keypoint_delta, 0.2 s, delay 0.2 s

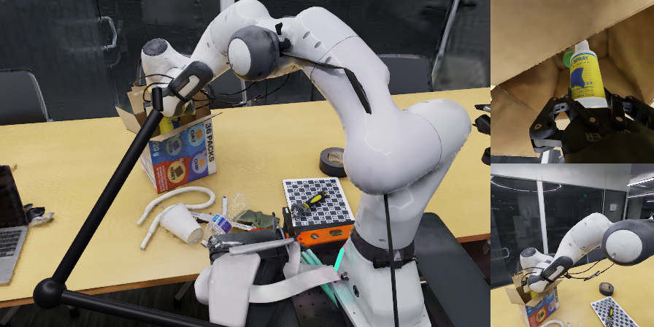R -260 713 1203, -5 91 41, -98 4 -21, 66. Camera 922, 0 60 80, 100 0 0

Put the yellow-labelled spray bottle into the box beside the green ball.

R500500500466502494532498508
